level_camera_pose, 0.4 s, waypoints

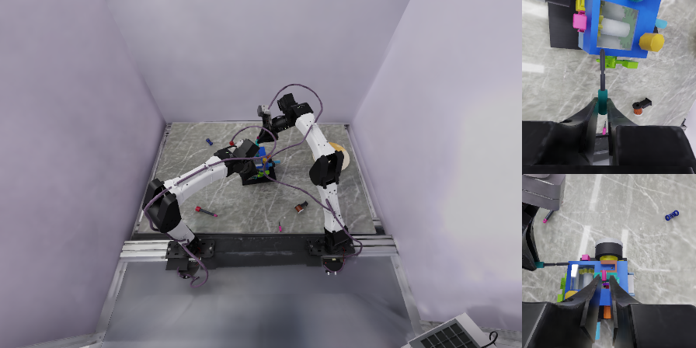R 2 700 619, -90 41 -15, -16 2 99, 11. L -18 768 476, 22 84 50, 88 -39 27, 11. Camera 937, 1 85 53, 100 -2 0
R501675405410541485484502599011 L495692369522584550588461527011

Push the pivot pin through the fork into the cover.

R500675405410541485484501599000 L501695377534576556586450515000
